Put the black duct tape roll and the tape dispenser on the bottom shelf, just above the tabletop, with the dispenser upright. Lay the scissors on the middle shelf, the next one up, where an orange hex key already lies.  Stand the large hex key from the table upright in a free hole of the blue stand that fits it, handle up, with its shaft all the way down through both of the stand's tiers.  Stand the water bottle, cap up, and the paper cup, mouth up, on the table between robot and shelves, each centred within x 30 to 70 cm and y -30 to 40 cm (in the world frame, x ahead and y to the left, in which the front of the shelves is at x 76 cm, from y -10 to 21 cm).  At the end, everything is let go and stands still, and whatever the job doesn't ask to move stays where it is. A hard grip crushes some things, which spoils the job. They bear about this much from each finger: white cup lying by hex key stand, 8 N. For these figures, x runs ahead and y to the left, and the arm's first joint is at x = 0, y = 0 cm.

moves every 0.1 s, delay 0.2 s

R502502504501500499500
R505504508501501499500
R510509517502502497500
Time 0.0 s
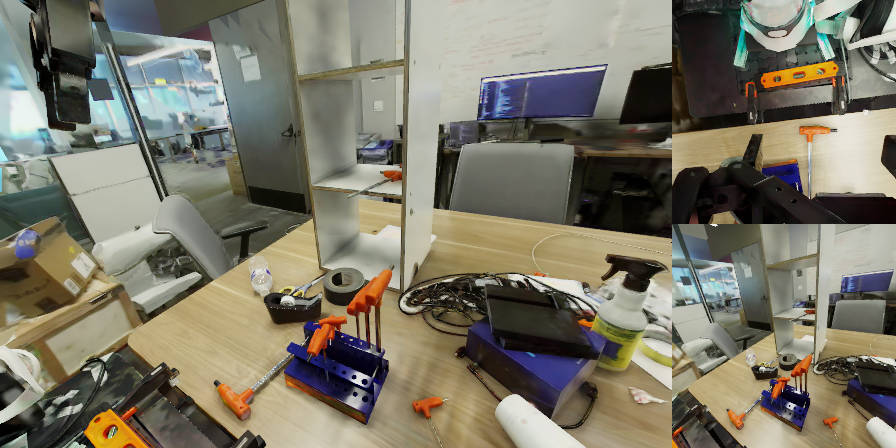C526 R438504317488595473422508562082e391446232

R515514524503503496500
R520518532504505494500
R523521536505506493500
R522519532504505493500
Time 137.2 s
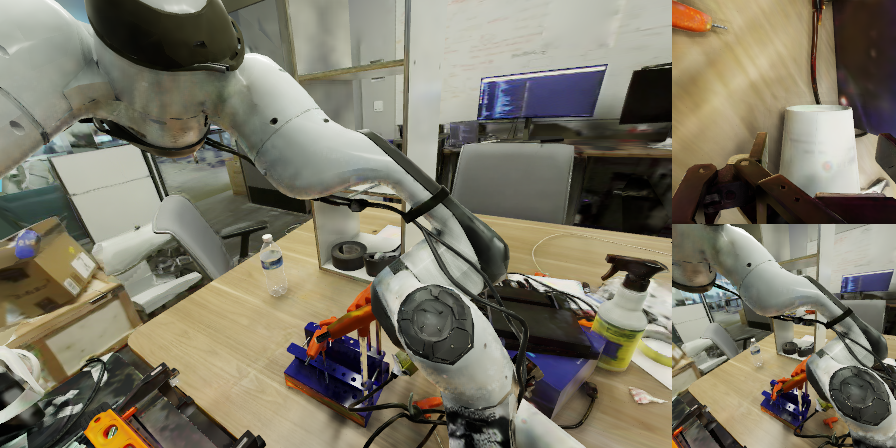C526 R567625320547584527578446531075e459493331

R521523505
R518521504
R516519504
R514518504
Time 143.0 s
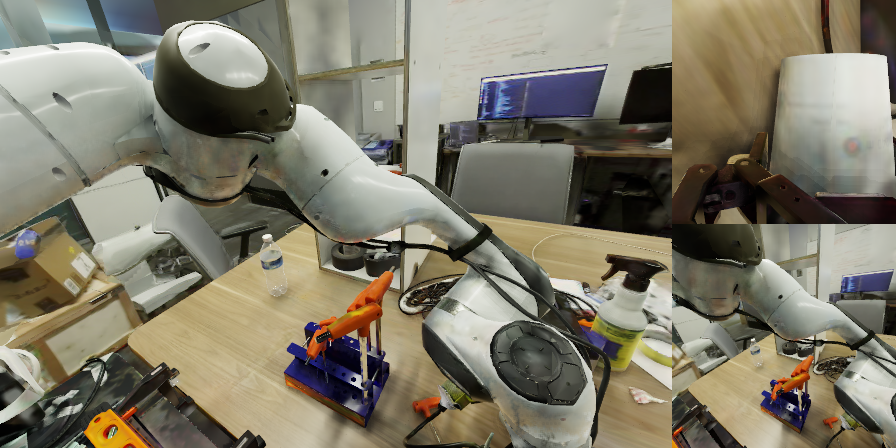C526 R580635311538589524582455537076e471506326

R497495502
R497497501
R498500501
R498502501
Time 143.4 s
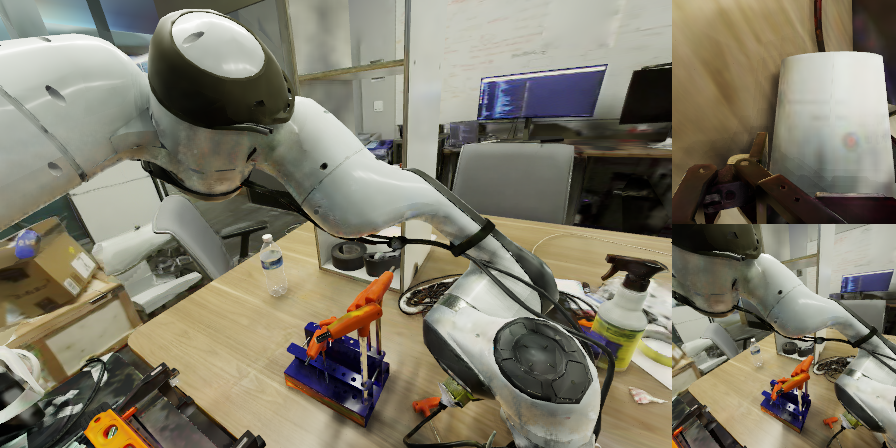C526 R580633312538589525582455536076e471504325

R499503501
R499502501
hold
hold
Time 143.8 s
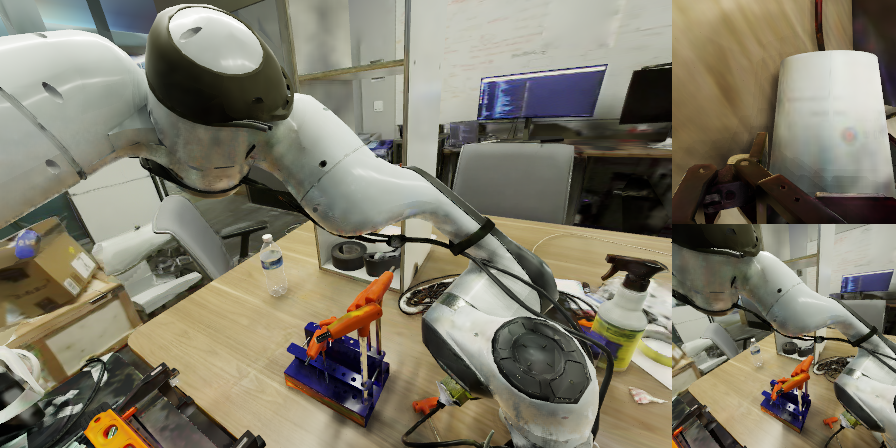C526 R579633312538589526582455536076e470503325

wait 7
R502498498498500500500
R502497497497500500500
R502492496493500499500
R503487495491500499500
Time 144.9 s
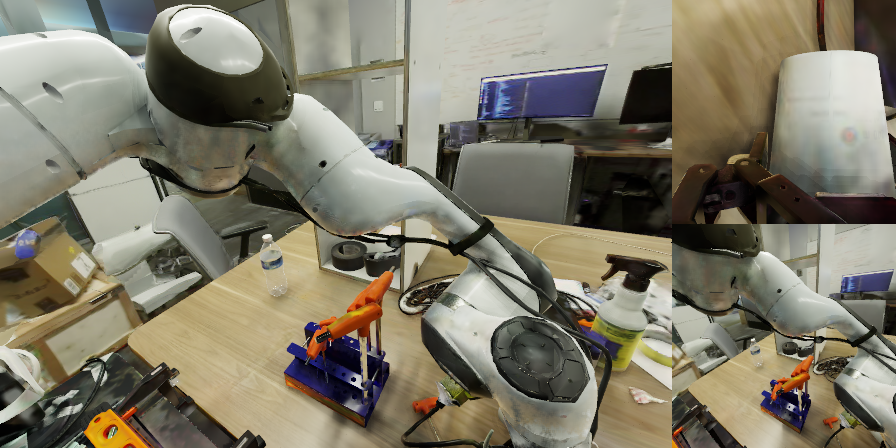C526 R579633312537589525582456537076e470503326

R503481495487500499500
R502477495483500498500
R501476495480500498500
R499476495477499498500
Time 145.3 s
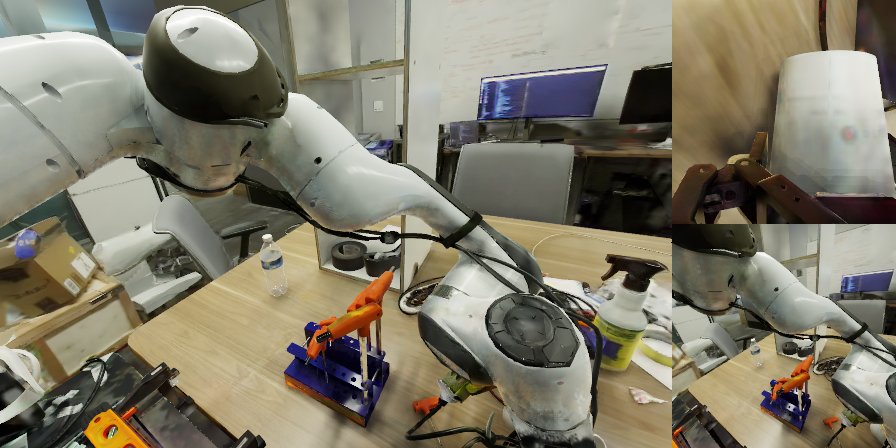C526 R581629310539591514579459545076e467503328

R499476495476499497500
R500475493475499497500
R500470491474499496500
R501464490473499496500
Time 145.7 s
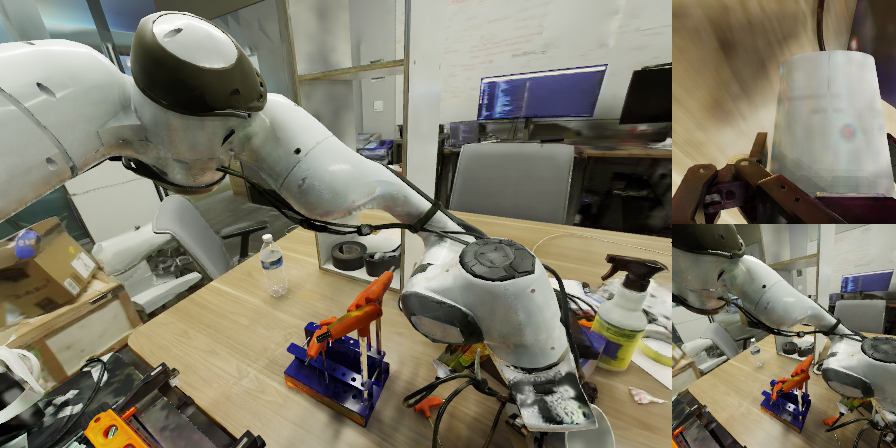C526 R580620310541591492576471558076e457504335

R502453490472500495500
R502445492472500495500
R501440493473500495500
R500438494474500495500
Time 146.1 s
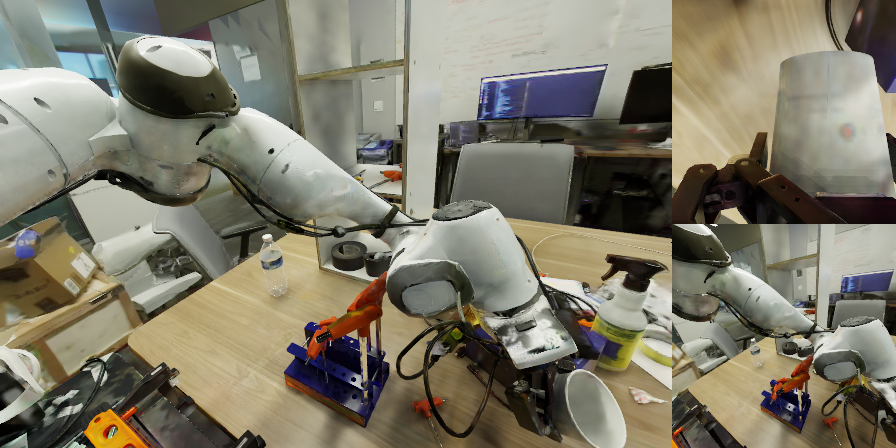C526 R581608309544585473573484567076e448507340

R500445494477500496500
R501452494480500496500e475516508
R501469495487501497500e486512504
R501483495493502498500
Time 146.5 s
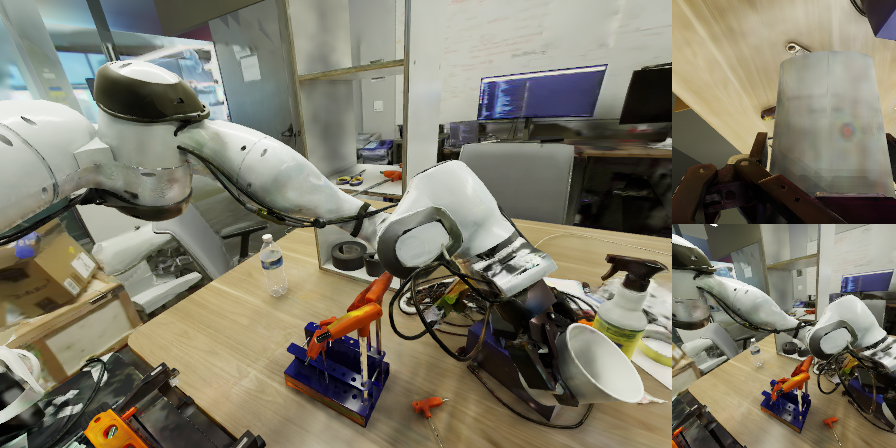C526 R580591309549575455570498572076e437511344

R501492496497503498500
R501495497498503499500
R501496500499503499500
R501496501499503499500
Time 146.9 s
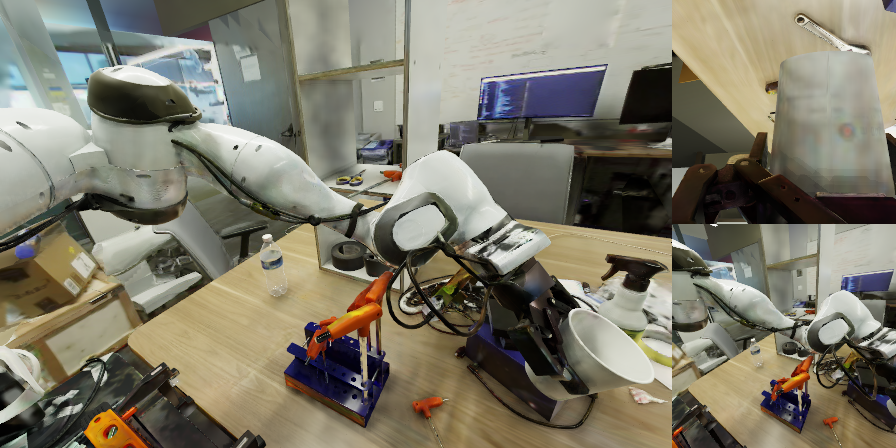C526 R581588307550572452569501572076e435512345

R501497503
R502498504
R502500504
R502501502
